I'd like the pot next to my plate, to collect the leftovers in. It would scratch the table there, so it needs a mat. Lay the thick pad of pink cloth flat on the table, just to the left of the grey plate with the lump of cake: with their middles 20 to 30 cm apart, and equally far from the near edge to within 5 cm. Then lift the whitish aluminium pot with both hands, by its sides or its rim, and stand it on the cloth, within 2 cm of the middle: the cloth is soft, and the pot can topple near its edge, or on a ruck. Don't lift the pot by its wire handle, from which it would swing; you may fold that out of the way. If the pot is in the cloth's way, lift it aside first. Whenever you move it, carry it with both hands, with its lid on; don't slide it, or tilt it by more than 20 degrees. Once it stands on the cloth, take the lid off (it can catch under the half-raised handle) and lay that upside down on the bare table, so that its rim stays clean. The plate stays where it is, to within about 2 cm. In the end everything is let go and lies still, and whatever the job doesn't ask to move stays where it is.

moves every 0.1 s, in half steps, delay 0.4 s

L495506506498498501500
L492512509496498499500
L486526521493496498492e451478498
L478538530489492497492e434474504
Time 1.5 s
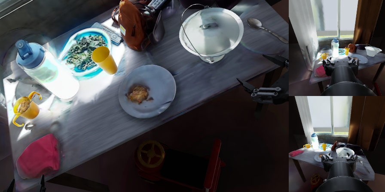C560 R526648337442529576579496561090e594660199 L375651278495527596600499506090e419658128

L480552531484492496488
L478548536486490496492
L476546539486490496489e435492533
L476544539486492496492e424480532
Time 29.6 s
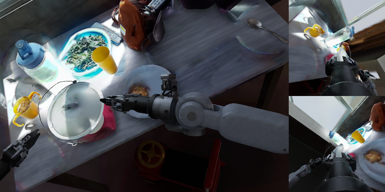C560 R420666337407522530536572559032e572659281 L360674314544534583549413509032e355609174

R481488512530478501500 L486482490
R481490514530480501500e472488525 L488482489
R481490512530480501500e468488525 L486480490
R481490512530478501500 L486480490
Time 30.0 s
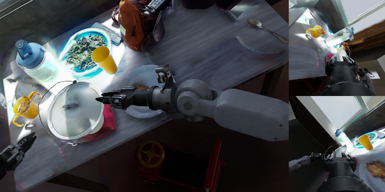C560 R416664338403516517523557579032e569655287 L359672312544534583549413509032e355608172

R483492512530478501500 L486480490
R482498510530478501500 L489482493
R480504504530478501500 L491484497
R480506504527480500500 L491484499
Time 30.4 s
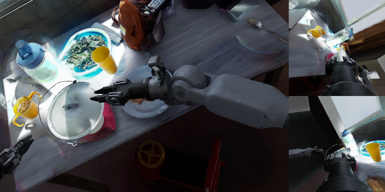C560 R411661339401512503508539592032e563652292 L357671309544534583549413509032e355606170

R482506503523482501500 L491486499
R487504504519488500500 L492486500
R490506503516490499500 L492486500
R489504497517486501500 L492486500
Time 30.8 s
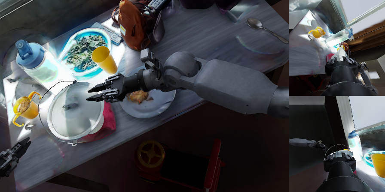C560 R407661339401512489491519598032e556648298 L357670307544534583549413509032e355606168

R487504500520486502500 L491484499
R490504503515490502500 L491484499
R493502504511492501500 L489484499
R496502501506496500500 L492486500
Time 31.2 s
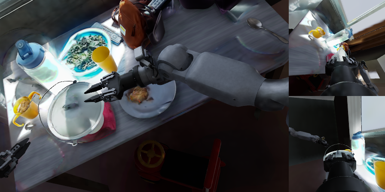C560 R404662338403513480481506598032e549645301 L356670307544534583549413509032e355605168

L490486503
L492486502
L492486502
L492486502
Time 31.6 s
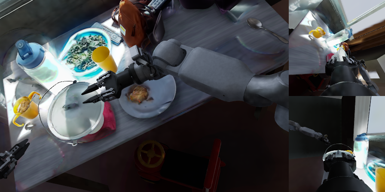C560 R402663338404514476475498597032e545643303 L356670306544534583548413509032e355605167

L495490504
L496494501
L496496501
hold
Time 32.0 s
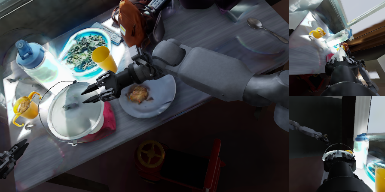C560 R402663338404514476475498597032e545643303 L356669306544533583549413509032e356605167

hold
hold
hold
R491502497500502500500
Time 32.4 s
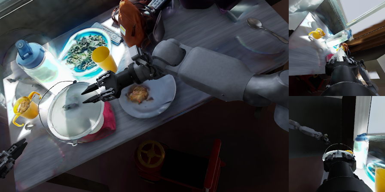C560 R403663338404514476475498597032e545643303 L355668306544533584549413509032e356605167

R481504493
R466508483500504500500
R459512481499506498500
R469510480
R475506487498502501500
R477508493
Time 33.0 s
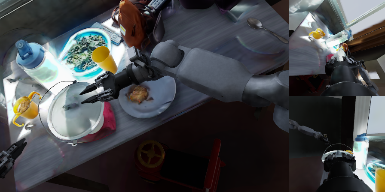C560 R399663338403514479478497598032e543644303 L355668306544533584549413509032e356605167

R478510490
R481508493
R485508498
R485506498
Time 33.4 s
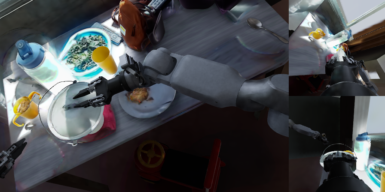C560 R393665335403514481480498598032e540645302 L355668306544533584549413509032e356605167

R487504498
R487504498
R487504498
R491502499500500500468
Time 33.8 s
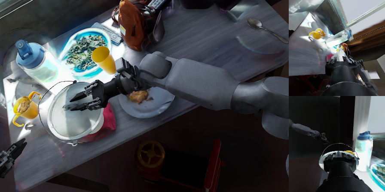C560 R390666334403514481480498598032e538646302 L355668306544533584549413509032e356605167

R497502499500500500468
R500504500500500500480
R500504500500500500489
R500504500499500498489
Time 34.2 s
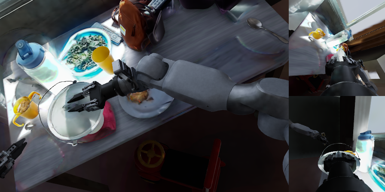C560 R388666334403514481480498598021e536646302 L355668306544533584549413509032e356605167

R500504500499500498489
hold
hold
hold
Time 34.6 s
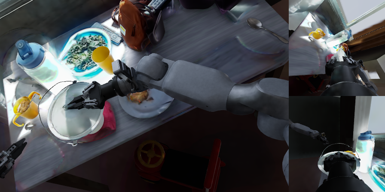C560 R388666334403514481480497598013e536646302 L355668306544533584549413509032e356605167

hold
R500494500
R500486500
R513470500
R524454503503502503490
R540444507506502505490
R551442503506500505490
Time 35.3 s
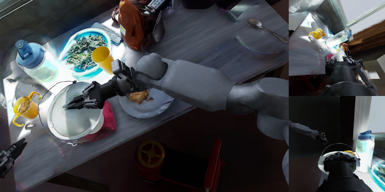C560 R388666333403515480480498598013e537645302 L355668306544533584549413509032e356605167

R555446510508504504490
R555452516510506505490
R556462518514510506490
R556470525518514505490
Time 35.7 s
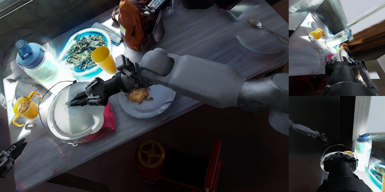C560 R396660334403516482481496598013e545643303 L355668306544533584549413509032e356605167

R557474522518514505490e562504479
R558474524518514505490e561506475
R560480524518516503490
R560480525520516502490
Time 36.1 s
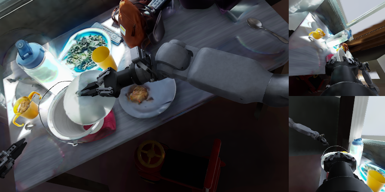C560 R408655340402516492489486598013e558642301 L355668306544533584549413509032e356605167

R559482522523514501490
R560486524527514500490
R556488520531512499490
R551490518532512496490
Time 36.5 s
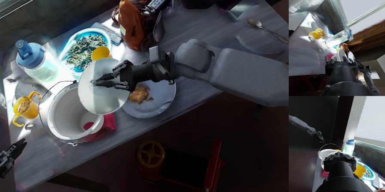C560 R421654345402516506501473596013e571641296 L355668306544533584549413509032e356605167

R545492516534510494490e539494476
R541494510536506493490e533496477
R541492512536506493490
R543492516536506493490
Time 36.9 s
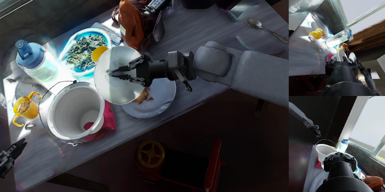C560 R433654351404517520510452587013e582638292 L355668306544533584549413509032e356605167

R540494513535506491490
R539500511534506489490
R539500511534506487490
R539502511534506487490
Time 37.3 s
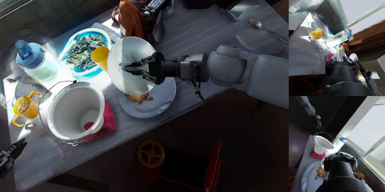C560 R442655354406517530510430570013e589636288 L355668306544533584549413509032e356605167

R540504513533506486490
R540506513531506484490
R540504513531506484490
R539506511533504484490e519494481
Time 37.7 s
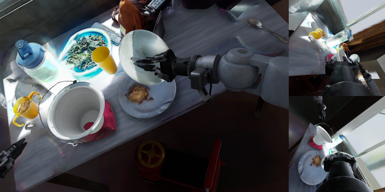C560 R451657358410517540505413549013e595632284 L355668306544533584549413509032e356605167

R537508512533504484490e519496480
R538506515531506484490
R538506514530506482490
R537512512530506480490
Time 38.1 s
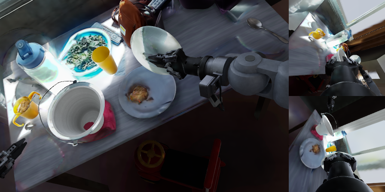C560 R460660361415519548494404527013e599629281 L355668306544533584549413509032e356605167

R537514512529506479490
R537514512529504479490
R537514512528504477490
R538518514526506477490
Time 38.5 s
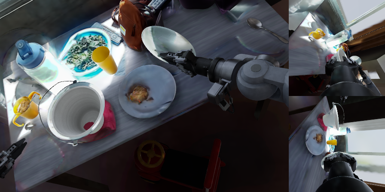C560 R468664364420518557481402504013e603627278 L355668306544533584549413509032e356605167

R535518510526506475490
R535522510526504475490
R533522511526504475490
R536526514525506473490
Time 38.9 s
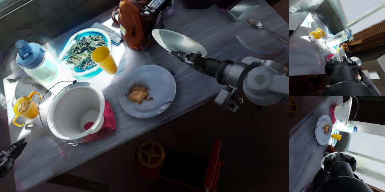C560 R477669368426519565463408485013e605625277 L355668306544533584549413509032e356605167

R536528514523506472490
R536530514522506470490
R534528515522506470490
R530528516523504472490e499514496
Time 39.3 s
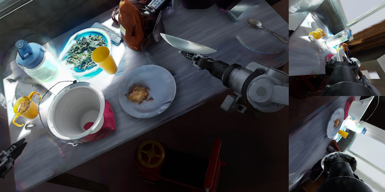C560 R484675370433520572445422470013e605624276 L355668306544533584549413509032e356605167

R527530513520504471490e495520497
R529534514518506471490
R523530514520502471490
R522538510518500469490
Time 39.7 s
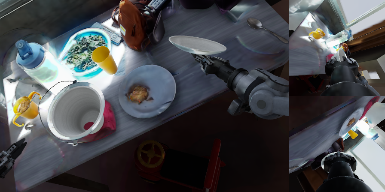C560 R491682373441521578428443460013e605625276 L355668306544533584549413509032e356605167

R522538510518496469490
R518536511518494469490
R521546512516494472490
R518548511515492474490e491524499
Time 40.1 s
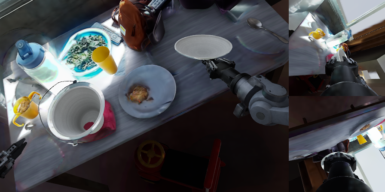C560 R497691375447523582417468455013e604628276 L355668306544533584549413509032e356605167

R518550509512494477490e490526495
R513542509508498485490
R507526508504498492490
R504522505
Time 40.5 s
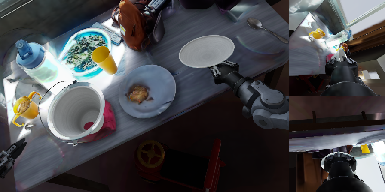C560 R501701377447523582415493447013e602630277 L355668306544533584549413509032e356605167

R503520503502500499490
R500516500
R499512503
R497510503
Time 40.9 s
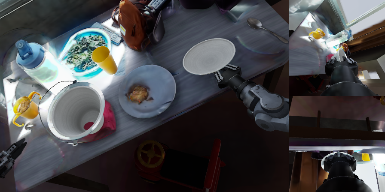C560 R503708378448524582416501446013e600634277 L355668306544533584549413509032e356605167

R498514501e495518491
R502516499e497518490
R503520497
R503524497
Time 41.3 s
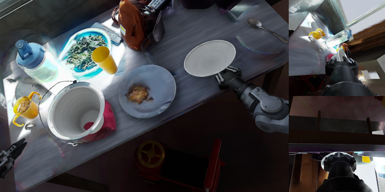C560 R503711379447523582416502446013e599636277 L355668306544533584549413509032e356605167

R505522494
R505520494
R505518494
R505518494
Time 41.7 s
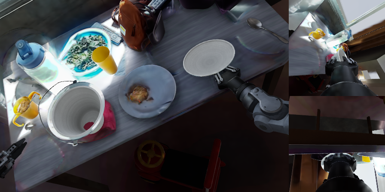C560 R502711379447521582416501446013e599638276 L355668306544533584549413509032e356605167

R505518494
R505518494
R505518494
R505516494
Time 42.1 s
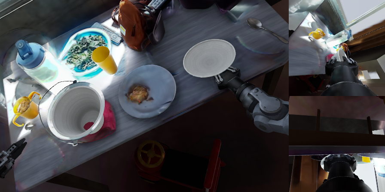C560 R503711379447522582416501446013e598638276 L355668306544533584549413509032e356605167

R505508494497502497517
R505500494497502497517
R505498494497500497514
R504498499
R507498489
R512498479
R521498466
R524498457e527490471
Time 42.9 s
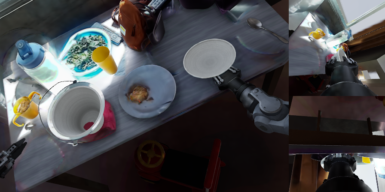C560 R503712379448524582416503446028e600637276 L355668306544533584549413509032e356605167

R530500447e529486466
R533498444
R534498441
R530500442
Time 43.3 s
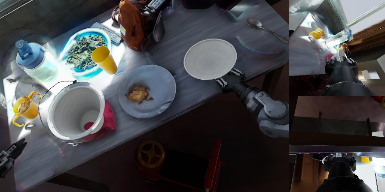C560 R507711372448524582416503446028e603634273 L355668306544533584549413509032e356605167

R518502463
R514500471
R518498469e516492476
R518502469e515494474
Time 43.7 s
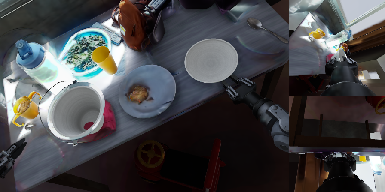C560 R514711361448524582416503446028e608630268 L355668306544533584549413509032e356605167

R514498477
R509498487
R506494492
R505492490
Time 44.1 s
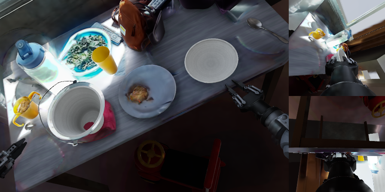C560 R518712355448524582416502446028e611628265 L355668306544533584549413509032e356605167

R507492489
R507492487
R507492487e509496482
R505492488e509498482
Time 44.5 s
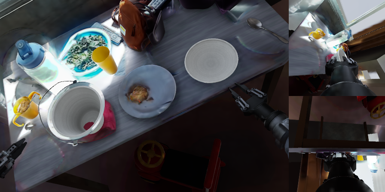C560 R519711353448524582416503446028e612626263 L355668306544533584549413509032e356605167

R501494496
R499494503
R499496503
R499496503
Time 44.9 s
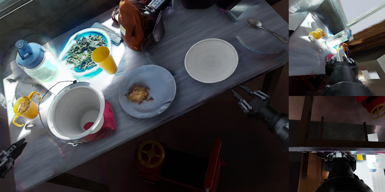C560 R521710350448524582416502446028e614625261 L355668306544533584549413509032e356605167

R499496503
R499496503
hold
hold
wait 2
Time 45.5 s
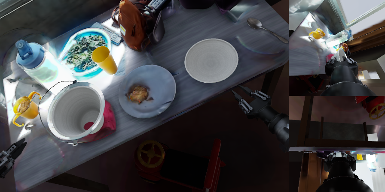C560 R521710350448524582416502446028e614625260 L355668306544533584549413509032e356605167

hold
hold
hold
hold
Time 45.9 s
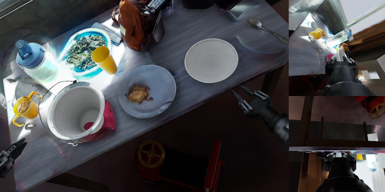C560 R521709350448524582416502446028e614625260 L355668306544533584549413509032e356605167

hold
hold
hold
hold
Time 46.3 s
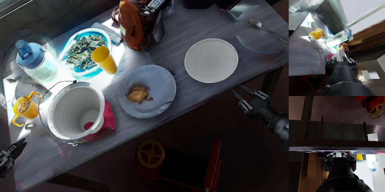C560 R521709350448524582416502446028e614625260 L355668306544533584549413509032e356605167

hold
hold
hold
hold
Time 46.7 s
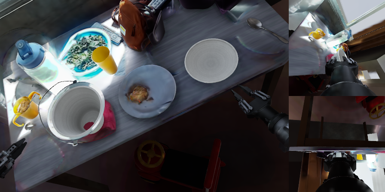C560 R521709350448524582416502446028e614625260 L355668306544533584549413509032e356605167

done
